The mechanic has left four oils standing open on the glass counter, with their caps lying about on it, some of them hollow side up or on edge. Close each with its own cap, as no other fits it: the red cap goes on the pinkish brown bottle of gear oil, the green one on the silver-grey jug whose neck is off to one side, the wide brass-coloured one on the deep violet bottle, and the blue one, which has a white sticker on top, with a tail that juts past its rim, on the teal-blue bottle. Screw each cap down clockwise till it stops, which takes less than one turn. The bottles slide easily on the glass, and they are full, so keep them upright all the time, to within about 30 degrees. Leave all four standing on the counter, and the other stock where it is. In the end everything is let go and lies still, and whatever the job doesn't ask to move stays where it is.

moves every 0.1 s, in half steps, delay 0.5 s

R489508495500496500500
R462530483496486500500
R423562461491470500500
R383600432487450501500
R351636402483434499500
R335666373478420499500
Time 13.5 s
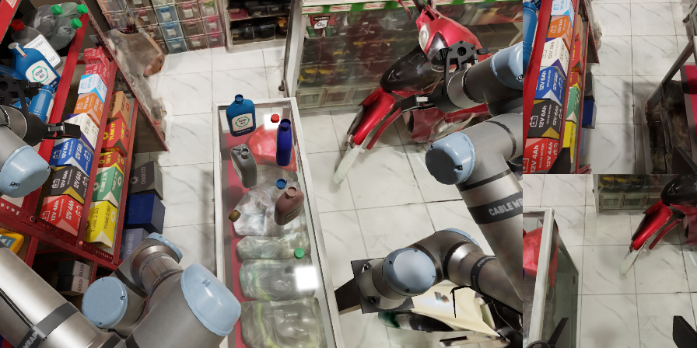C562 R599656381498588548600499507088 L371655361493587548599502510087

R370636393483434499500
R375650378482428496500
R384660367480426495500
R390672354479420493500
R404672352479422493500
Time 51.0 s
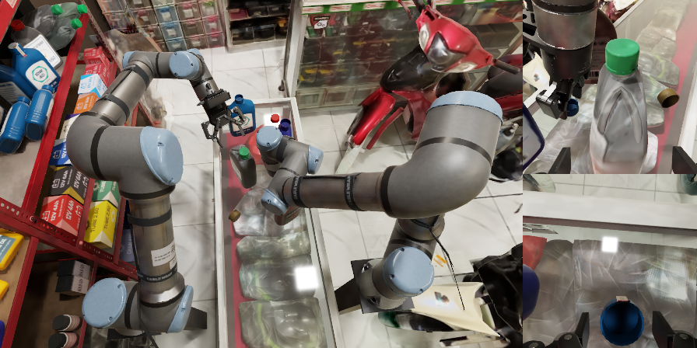C562 R513755376517598503517500402058 L472719396543560432415500447087

R502478501500500500464
R503466499
R500456500
R499452502
R499462502
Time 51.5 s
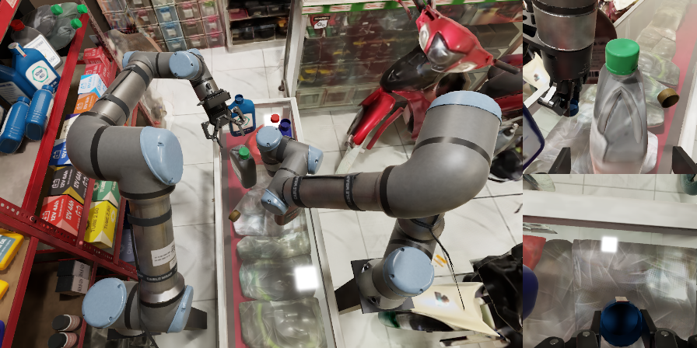C562 R513755376517599503518500402037 L472719396543560432415500447087

R499474502
R500484500
R500492500
R500496500
hold
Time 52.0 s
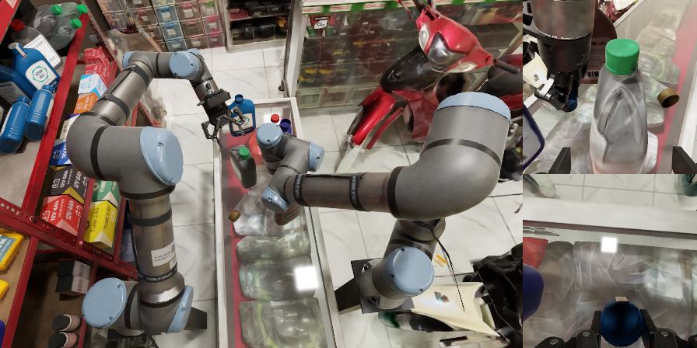C562 R514751376517598503518500402037 L472719396543560432415500447087

hold
hold
hold
R483484494500504509490
R441434476502512538490
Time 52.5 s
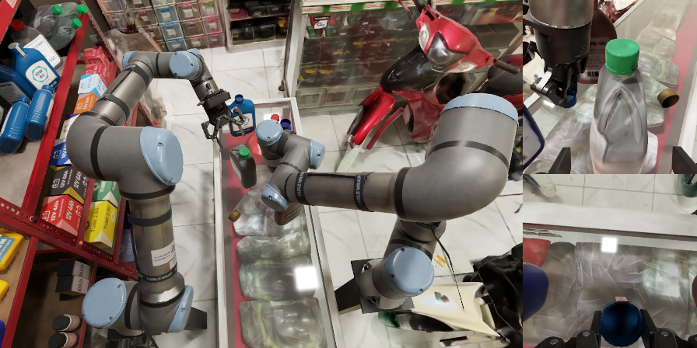C562 R514748376517598503518500402037 L472719396543560432415500447087

R390360446503520576490
R353274412500526612490
R376300420500522597490
R381252398495518609490
R422314421494510581490
R436296408491506584490
R456322417492502571490
R472366435494500552490
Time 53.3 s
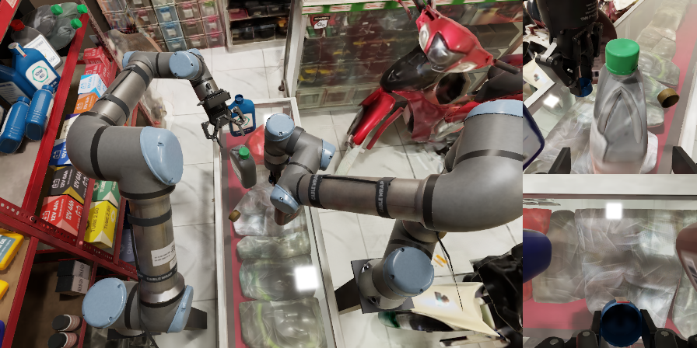C562 R503734371491600504509505401037 L472719396543560432415500447087

R485412456496500533490
R493452473496500518490
R498478486499500508490
R500492491
R500498496
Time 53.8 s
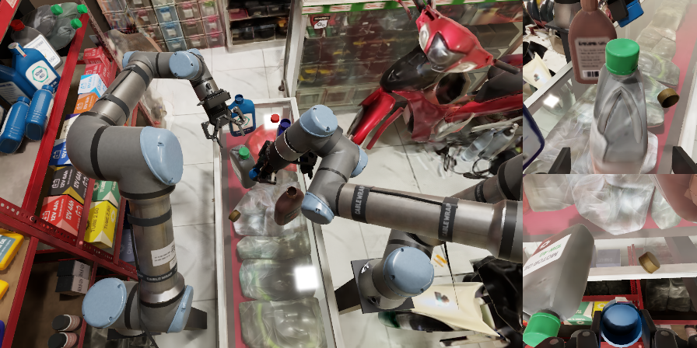C562 R489703358448585504501505400037 L472719396543560432415500447087

hold
hold
hold
hold
R468486492499496508490
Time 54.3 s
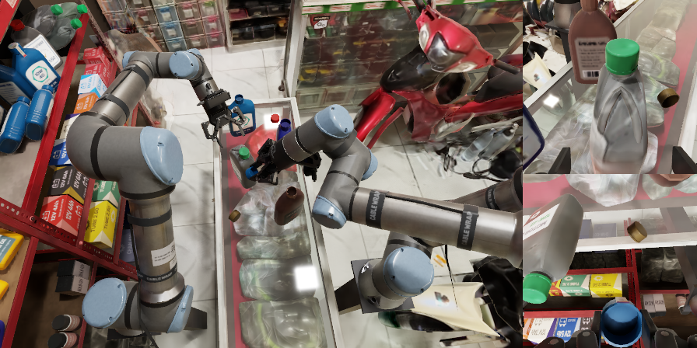C562 R488694354439579502500503400037 L472719396543560432415500447087

R405454473496490524490
R344422447493484541490
R330412439491482544490
R365428448493484534490
R411452464495490522490
R452472481497494512490
R475486491499496506490
R488492497
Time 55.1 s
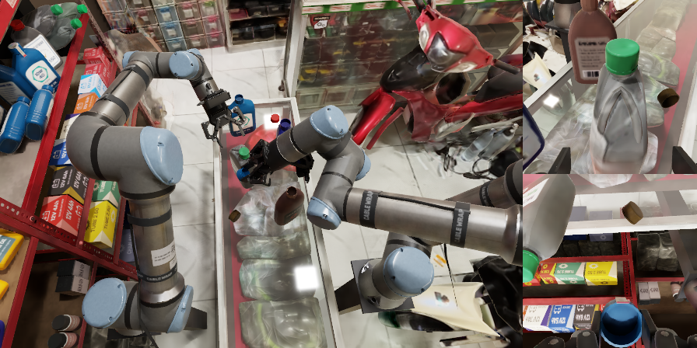C562 R479690351432574499503502400037 L472719396543560432415500447087

R494494499
R496496500
hold
hold
hold
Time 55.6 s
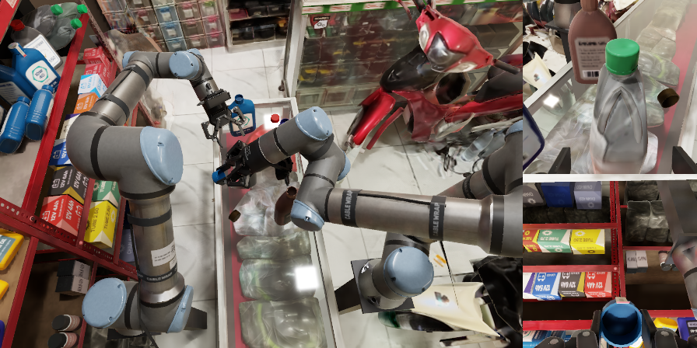C562 R466683346424565493509500400037 L472719396543560432415500447087

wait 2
L471466487497486503500
L422408454486458507500
L399380437481444509500
L412394443483450508500
L438426457487464505500
L466458474492480503500
L482480486495490502500
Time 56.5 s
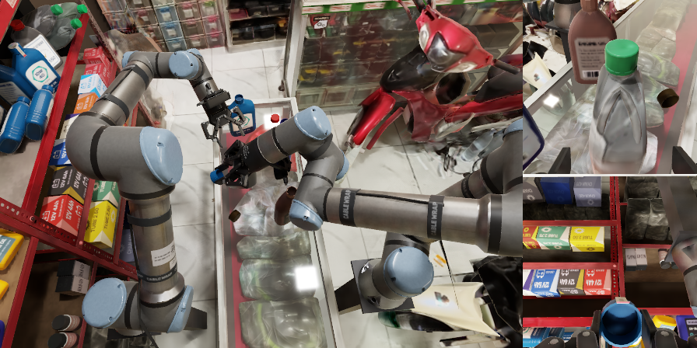C562 R465683346424564493509500400037 L471718396543560433416500446087

L493490492
L497496497
hold
hold
hold
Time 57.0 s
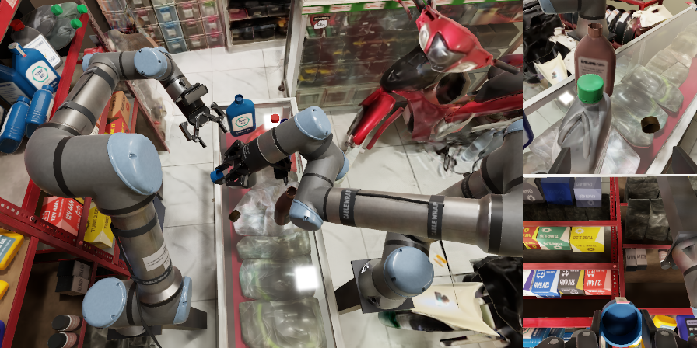C562 R465683346424564493509500400037 L459705389555557439430492429087

hold
L500502491496498498500
L499506464482492496500
L495510423458484490500
L494506381431472487500
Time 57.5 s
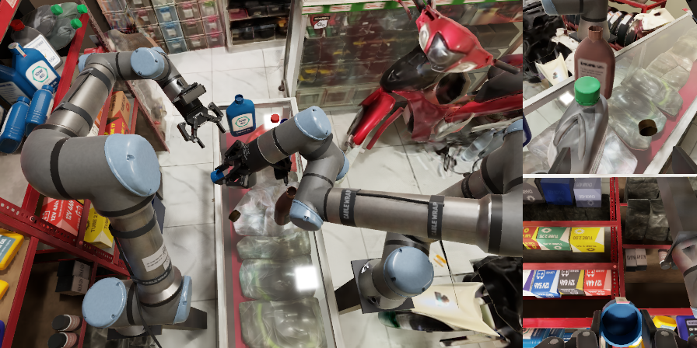C562 R465683346424564493509500400037 L459704388556556439431491428087

L497496345403462481500
L503478322381450477500
L509454318361442473500
L517432330348436471500
L521414356339432472500
L521404389337434473500
L520406421339438472500
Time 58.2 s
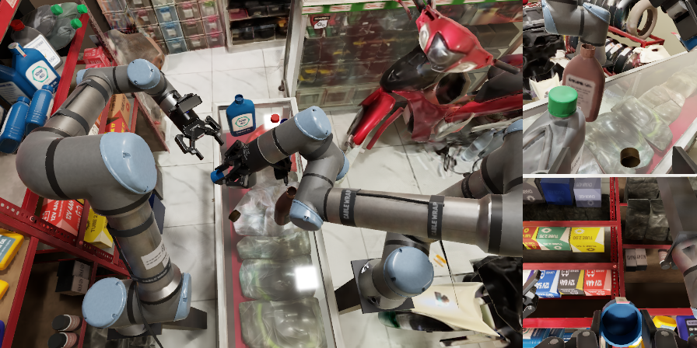C562 R465683346424564493509500400037 L458705375565537433438476426087

L516414450349444474500
L510428472366452477500
L506446487388462480500
L502464495417474485500
L501478498446484489500
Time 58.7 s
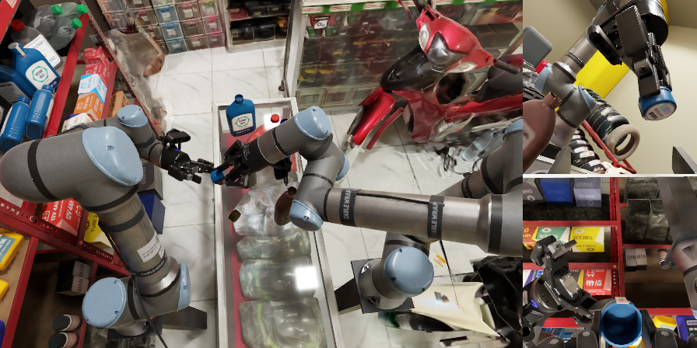C562 R465683346424564493509500400037 L460695350586478454453430446087

L500488500470490493500
L500494500485496495500
L500496500492498499500
hold
hold
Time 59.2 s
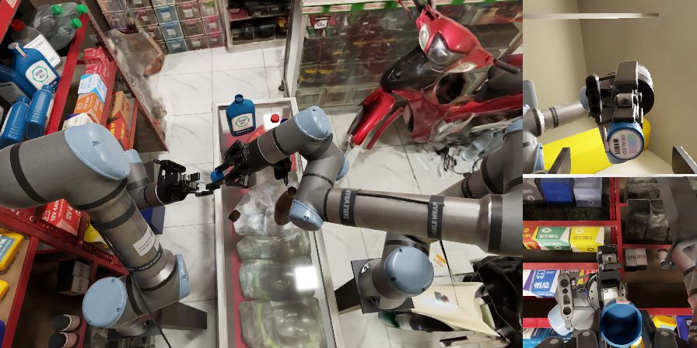C562 R465683346424564493509500400037 L462685345588452500452413488087

hold
hold
hold
hold
L504500502503500499470
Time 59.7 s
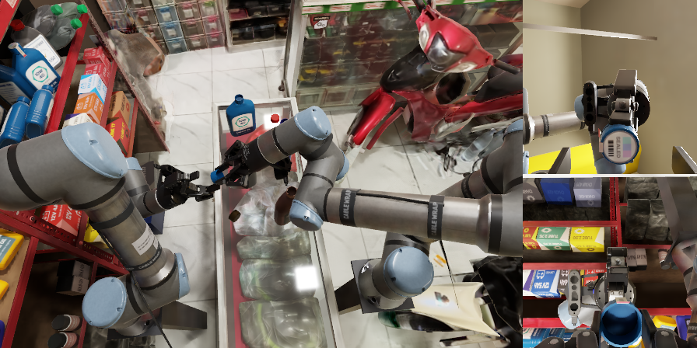C562 R465683346424564493509500400037 L462684345586450508450413496087

L507498503503500499470
L509498504503498499470
L509496504
L509496504500500500480
L510496502
L508496501
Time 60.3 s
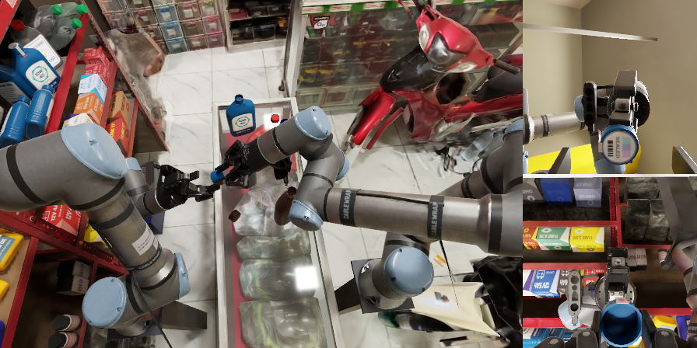C562 R465683346424564493509500400037 L462684345586450508450413496087

L508496501
L508496501
L508496501
L508496501
L508496501
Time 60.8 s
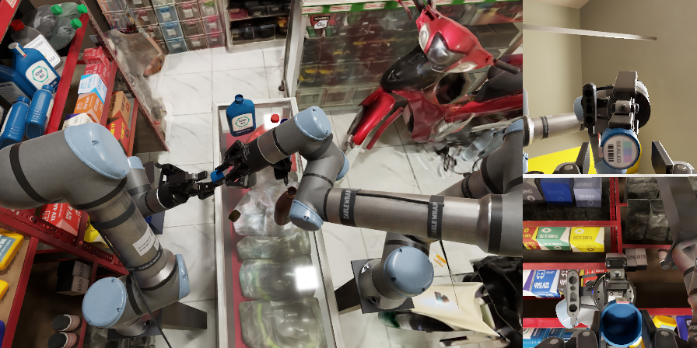C562 R465683346424564493509500400037 L463683346586450508450413495057

L508496501
L506498501
L506498501
L506498501
L506498501500500500460
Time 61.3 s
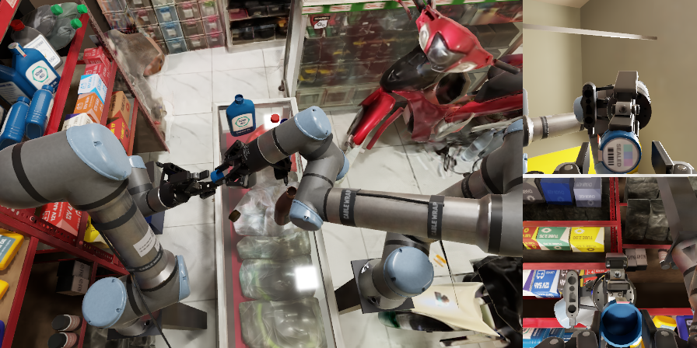C562 R465683346424564493509500400037 L465683346586450508450413495057

L504498502500500500460
L504500502500500500460
hold
L502500501500500500460
L500500500500500500461
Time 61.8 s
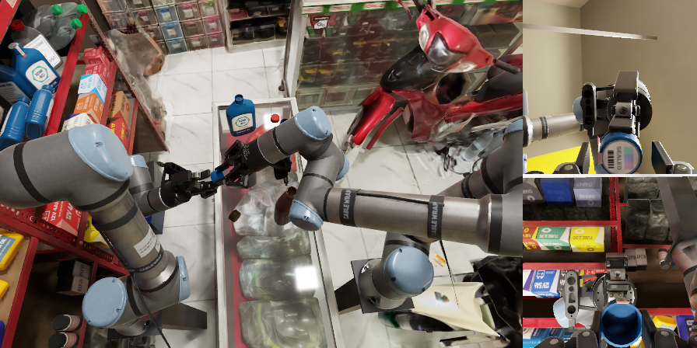C562 R465683346424564493509500400037 L466682346586450508450413495057

L500500500500500500462
L500500500500500500462
R501502498500500500540
R501502498500500500540
R501502498500500500540
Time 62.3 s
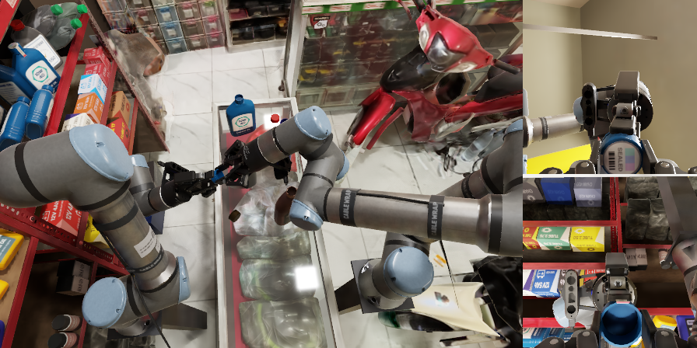C562 R465683346424564493509500400037 L466682346586450508450413495038

R501502498500500500540
R509494500500500500540
R520484500500500500530
R528476502500500500515
R527478503498500499512
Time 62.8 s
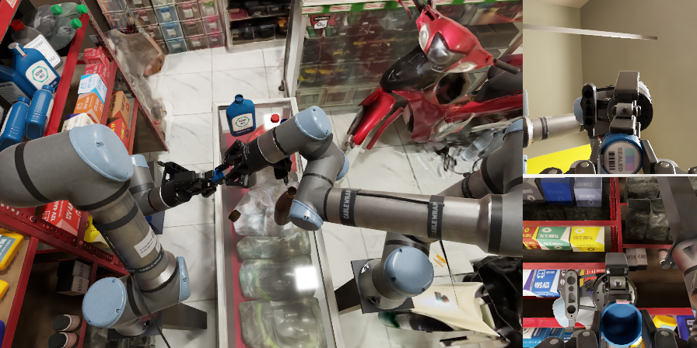C562 R465683346424564493509500400040 L466682346586450508450413495038

R529474504498500499507
R531472503
R533468504
R533464504
R535462505
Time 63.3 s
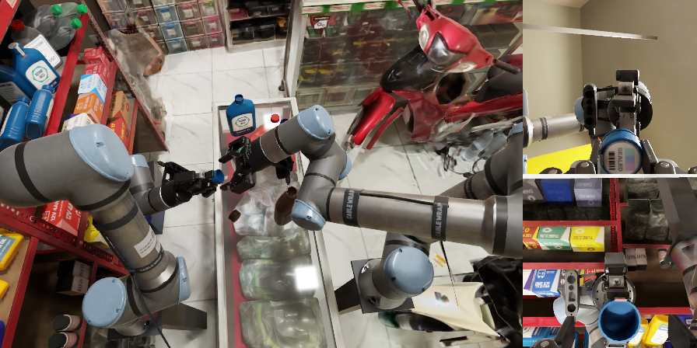C562 R466681346424564493509500400084 L466682346586450508450413495038

R526470505
R518478504
R510486502
R505492502
R502494501
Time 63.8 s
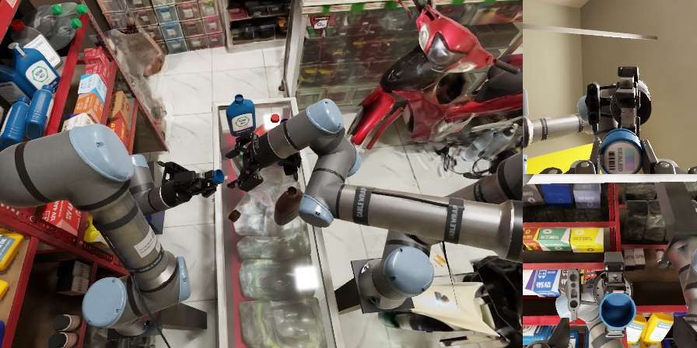C562 R471678346424565493509500400088 L466682346586450508450413495038

R502496501
hold
hold
hold
hold
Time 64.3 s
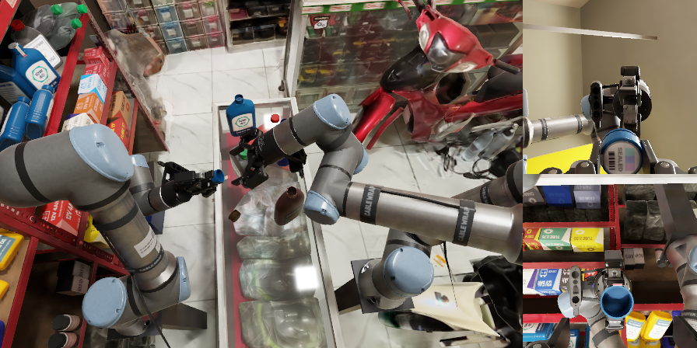C562 R474675346424565493509499400088 L466682346586450508450413495038

hold
L502500496504502500490
L503500488515510500490
L505500478533524504490
L507504466554542507490
L504512456573560513490
L502526452592576519490
L495544463605590530490
L487560485617598542490
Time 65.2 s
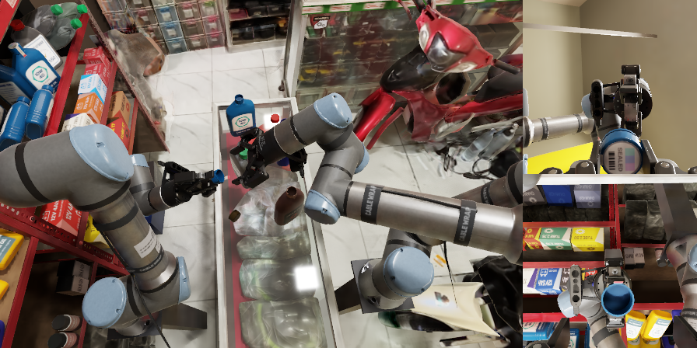C562 R474674346424564493509500400088 L466682346586450505450413494038

L479568521626600552490
L476566564628594562490
L478554607630582567490
L484532638624568566490
L493506652615552561490
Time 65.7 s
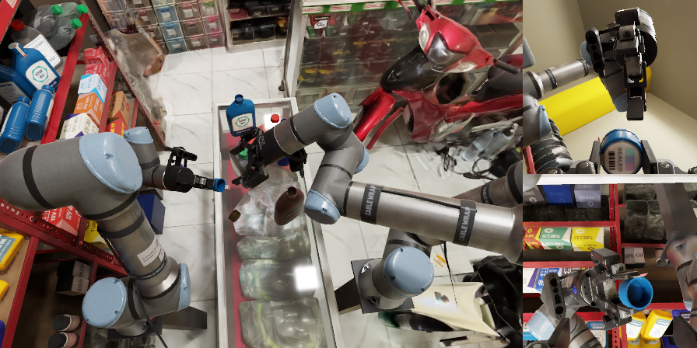C562 R474674346424564493509500400088 L467684340584463460452416476038

L500486647598538551490
L504478618576524536490
L505478581549514522490
L505484548529508513490
L502490525515504507490
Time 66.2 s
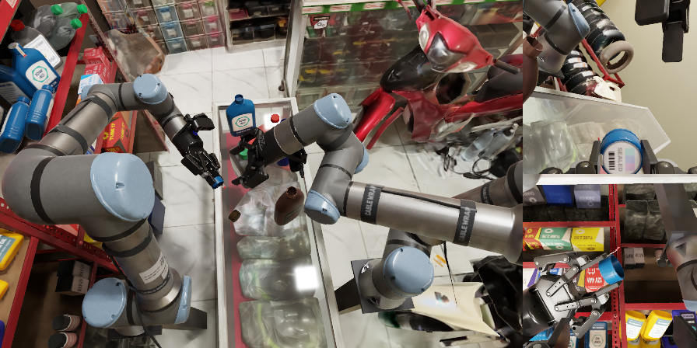C562 R474674346424564493509500400088 L463694349556527421457428445038

L501494512507502503490
L500496504
hold
hold
hold
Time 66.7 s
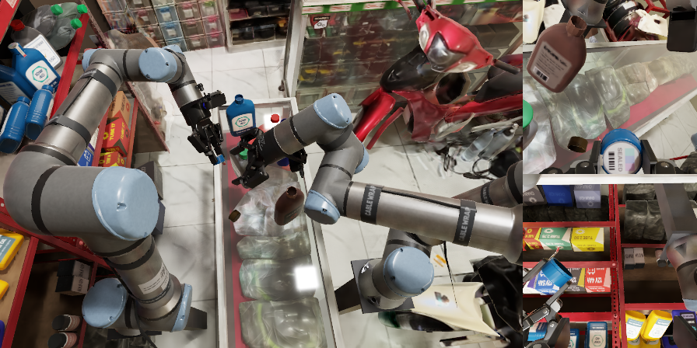C562 R474674346424565493509500400088 L464692365537563432460444427038

hold
L500506515504502502490
L495520559518508508490
L489540627536514516490
L486558706558520528490
L488564780578524537490
L494550738565518531490
L502542775575516534490
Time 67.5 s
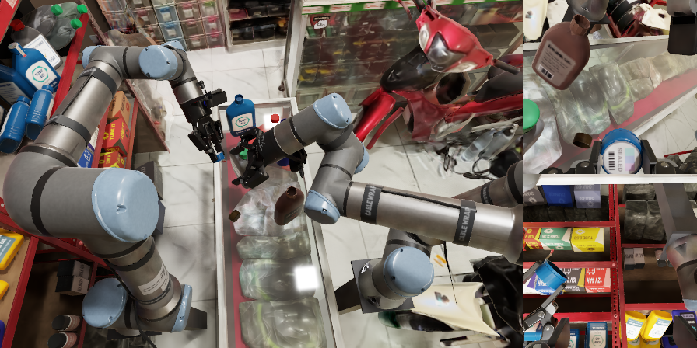C562 R474674346424565493509500400088 L464691366536566434460446425038

L511526792581514534490
L511516735565510527490
L518504743569506527490
L522494720562504523490
L520490684553502519490
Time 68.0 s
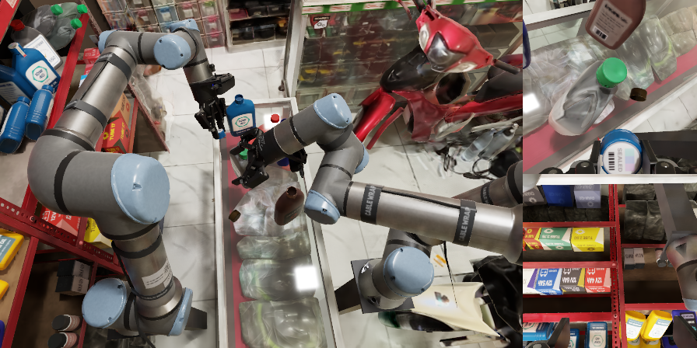C562 R474674346424565493509500400088 L462699395520586453459464416038

L516492630538500513490
L510496579523500508490
L507500543512500503490
L504504521
L502506510
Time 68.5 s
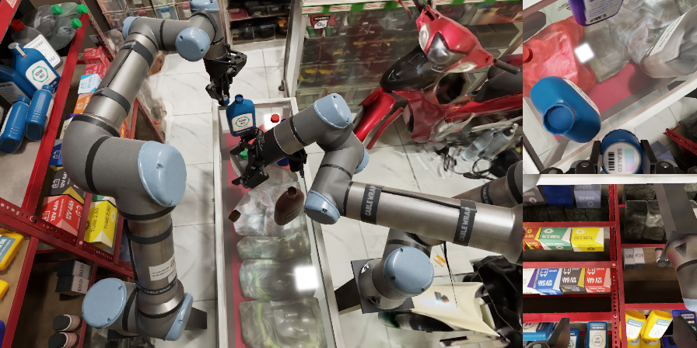C562 R474674346424565493509500400088 L464700433504599487458490410038

L500508504
L499506502
L500506500
hold
hold
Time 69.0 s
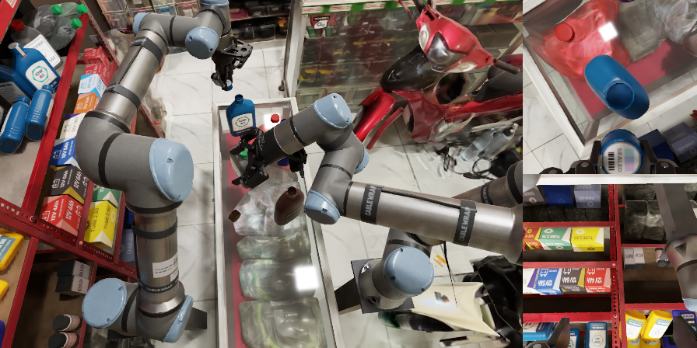C562 R474674346424565493509500400088 L465699445500600500458500409038

hold
hold
hold
R496504514503500499500
R490514551505500494500
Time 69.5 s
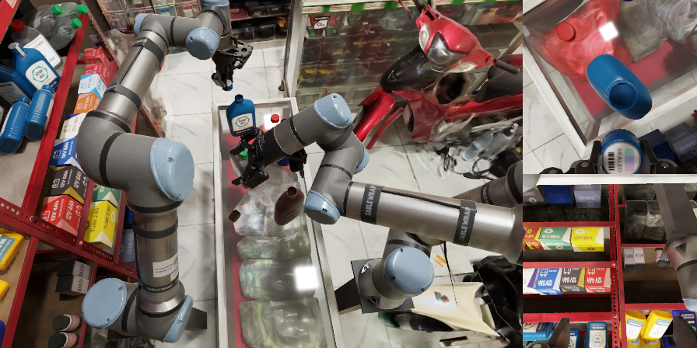C562 R474674346424565493509500400088 L466699446500600500458500409038

R484532605508498488500
R484556673511496481500
R492586738511494474500
R497574702509496480500
R518598743506494476500
R545622775504492477500
R544602724501494483500
R571624751498492484500
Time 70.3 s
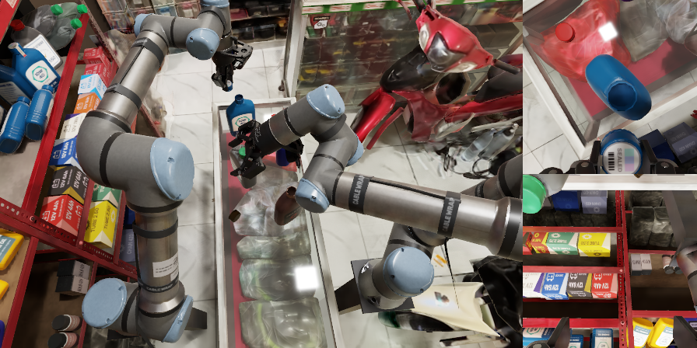C562 R472678357427568494510502401088 L466700446500600500458500409038

R560594683499494488500
R585614702498494490500
R604624707495494491500
R588602665496496494500
R593600654495496496500
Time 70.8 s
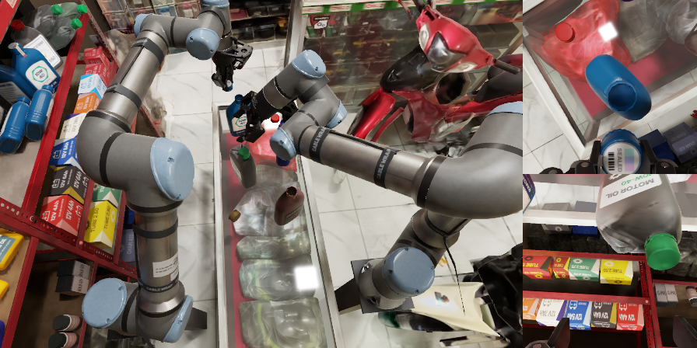C562 R475692394436576495514505401088 L466700446500600500458500409038

R577580616
R556556580
R535536549
R519520526
R509512513
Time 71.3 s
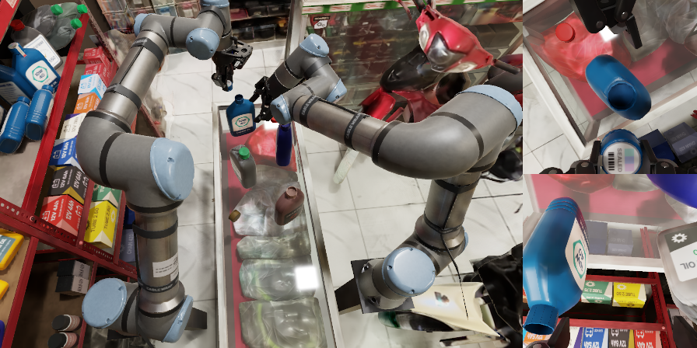C562 R487708423440579492517502401088 L466700446500600500458500409038

R506506507
R503504503
hold
hold
hold
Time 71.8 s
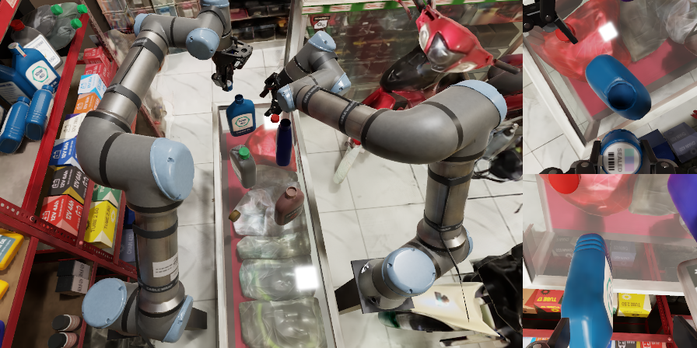C562 R495716435440580490518501402088 L466700446500600500458500409038

hold
R493504506498496504500
R481516522493484510500
R466528546490470522500
R457540566486460531500
R455544576486458540500
R464540571488464536500
R474528552492476527500
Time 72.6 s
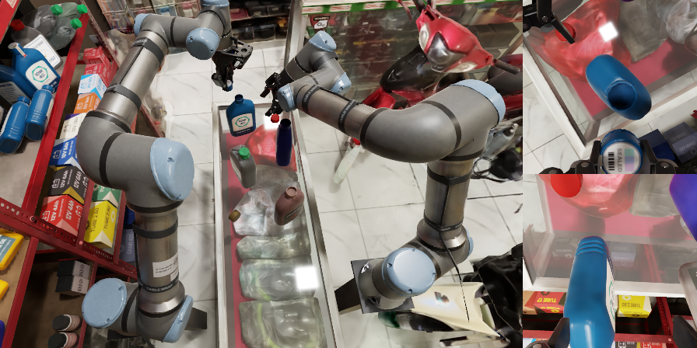C562 R495717436440580490518501402088 L466700446500600500458500409038

R485518533496486518500
R493510516498492510500
R497504507
R498502504
hold
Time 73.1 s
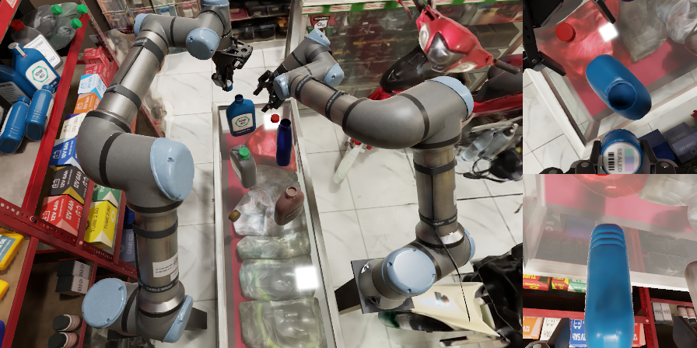C562 R489722445433569473536499407088 L466700446500600500458500409038

hold
hold
hold
hold
R497504497 L509504495
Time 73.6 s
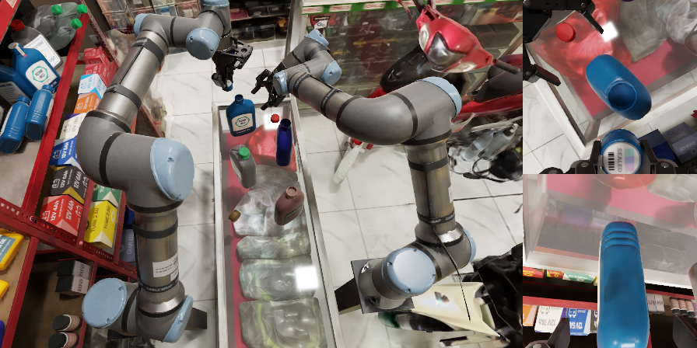C562 R488724448430564469541500409088 L466700446500600500458500409038

R494506493 L518510488
R489510491 L527514484501500503490
R486512487 L536518479
R484512486 L539516476
R483514484 L541518477
R483514484 L541518477501500503490
R485512485 L539518476
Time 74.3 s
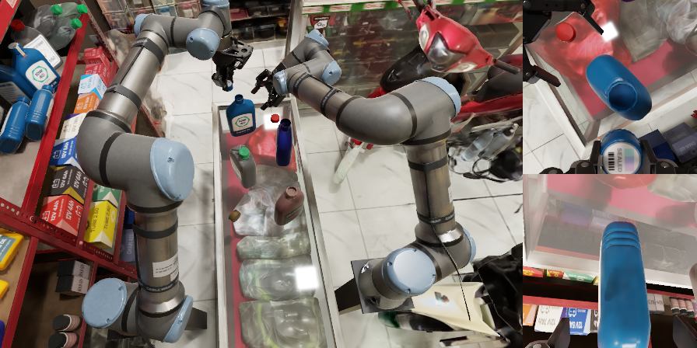C562 R488724448430564469541500409088 L466700445500600500458500409038

R488510488 L531514481
R483512488 L522510486
R481512489 L513508491
R477514488 L509506495
R477516488 L506506496
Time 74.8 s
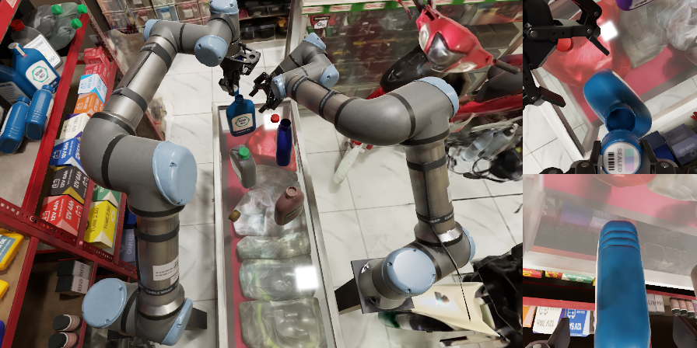C562 R486726446430564469541500409088 L472703442499600500458500409038

R477518488 L503504499
R479518488
R481516489 L500502500
R483514490 L498502499
R484514491 L498502499
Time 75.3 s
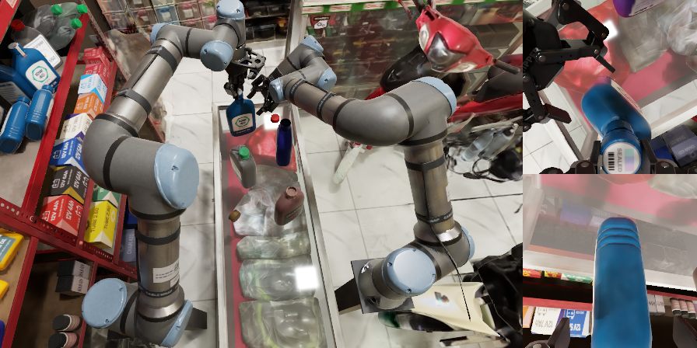C562 R483728445430564469541500409088 L475705440498600501458500409038

R486512492 L498502499
R486512492 L500502500
R488510492
R488510492 L499502502
R490510493
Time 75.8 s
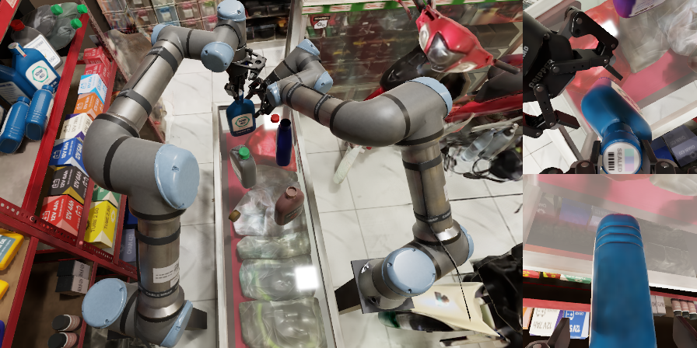C562 R481730443430564469541500409088 L475705440498600501458500409038

R491508496
R491508496
R493506497 L500504500
R495504496 L500506500
R497504497 L500508500
